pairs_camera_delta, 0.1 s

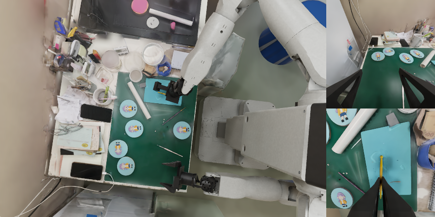R 31 -72 1166, -28 9 96, 25 -95 17, 6. L 1 309 1046, -94 -11 33, 13 -99 4, 89. Camera 1214, 0 -6 -100

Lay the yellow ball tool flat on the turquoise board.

R: position x=+6 y=-7 z=+10 rotation rx=+0.1 ry=+0.4 rz=+1.0 grip=-3
